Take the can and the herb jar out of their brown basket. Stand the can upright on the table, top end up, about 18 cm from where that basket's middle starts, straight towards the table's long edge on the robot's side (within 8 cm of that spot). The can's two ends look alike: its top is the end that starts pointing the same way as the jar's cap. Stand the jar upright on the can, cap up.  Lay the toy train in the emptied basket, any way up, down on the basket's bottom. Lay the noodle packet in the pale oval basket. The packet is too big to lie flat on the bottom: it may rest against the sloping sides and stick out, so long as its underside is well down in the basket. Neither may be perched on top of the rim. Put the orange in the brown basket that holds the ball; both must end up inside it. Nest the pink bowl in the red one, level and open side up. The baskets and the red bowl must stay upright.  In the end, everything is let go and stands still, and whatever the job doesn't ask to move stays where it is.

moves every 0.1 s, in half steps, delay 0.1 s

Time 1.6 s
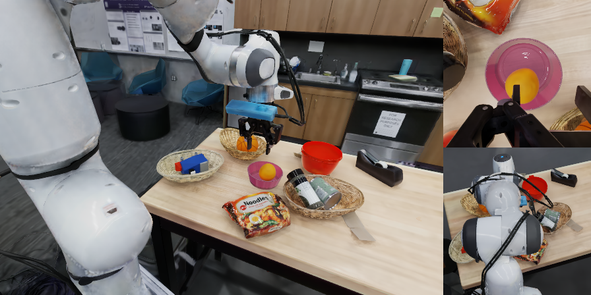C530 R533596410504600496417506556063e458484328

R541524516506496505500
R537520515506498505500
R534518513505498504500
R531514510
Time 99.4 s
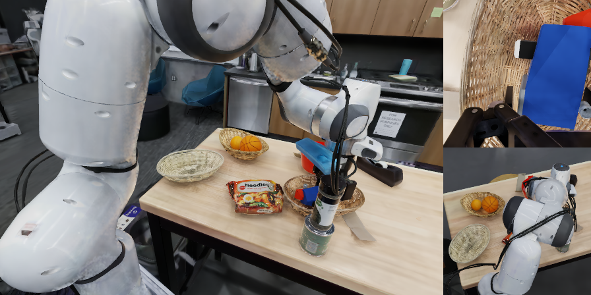C530 R581617380499600500477500597076e491495326

R504504501
hold
hold
R502496501
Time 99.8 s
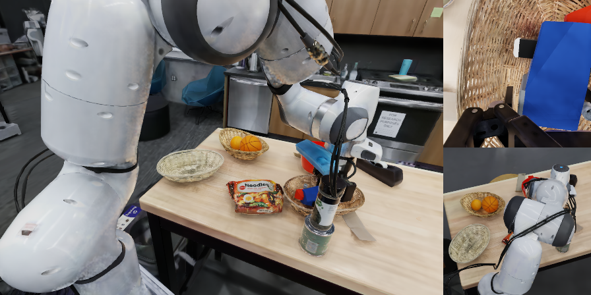C530 R581619380500600500478500597076e492495327

R502496501
R502486501
R500476500
R497448500499498502500
R494422498497496500500
R475400495491488498500
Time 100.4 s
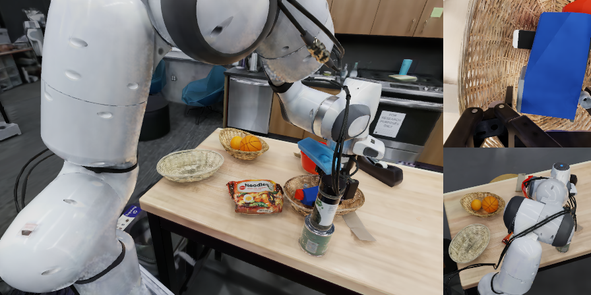C530 R583616381502600500478500598076e491495327

R459390497488482495500
R427406494482472490500
R404426490477466486500
R412458484481472489500
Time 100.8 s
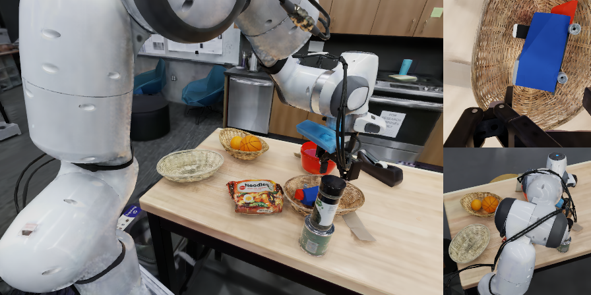C530 R581602383507600496471506596076e483491328

R403478476479472488500
R399488471477470486500
R411494472480470486500
R404496474479468485495
